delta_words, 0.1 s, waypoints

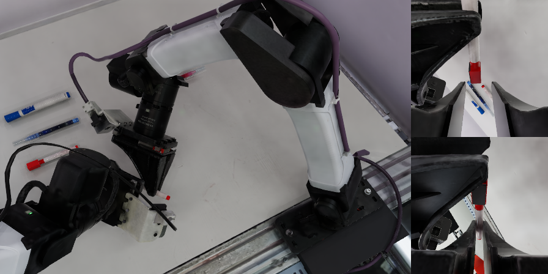R -100 640 273, -31 61 -73, 30 79 54, 8. L -176 643 295, 27 74 62, -31 67 -67, 34. Camera 718, 0 86 50, 100 0 0

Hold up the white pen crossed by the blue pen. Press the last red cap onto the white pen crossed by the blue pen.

R left 7 down 2 away 3 tipaway 1 tipleft 1 close 8 L left 20 up 30 near 30 tipnear 3 ccw 4 tipright 2 close 1
